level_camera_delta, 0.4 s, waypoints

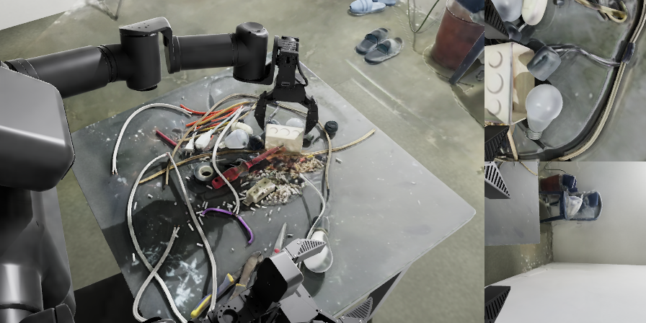R 188 665 303, 80 29 52, 54 2 -84, 108. L 121 855 780, -3 98 -21, 99 0 -13, 108. Camera 897, 1 78 63, 100 -1 0

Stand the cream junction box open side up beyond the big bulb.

L500515497500500500500
